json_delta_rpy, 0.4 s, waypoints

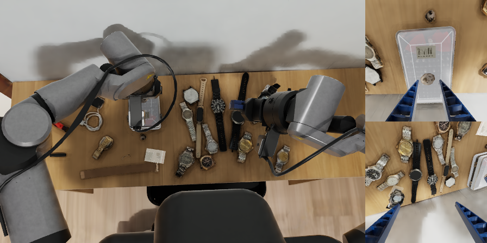R 369 -181 176, 28 22 -93, 8 96 26, 100. L 452 114 71, 0 0 -100, 1 100 0, 35. Camera 132 8 1050, 23 -1 -97, -5 -100 0

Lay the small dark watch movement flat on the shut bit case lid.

{"right": {"position": {"x": 0.1, "y": 0.0, "z": 0.1}, "rotation": {"roll": 0.0, "pitch": 0.0, "yaw": -0.1}, "grip": 1.00}, "left": {"position": {"x": -0.4, "y": -1.8, "z": 31.5}, "rotation": {"roll": 0.1, "pitch": 0.0, "yaw": 0.0}, "grip": 0.30}}
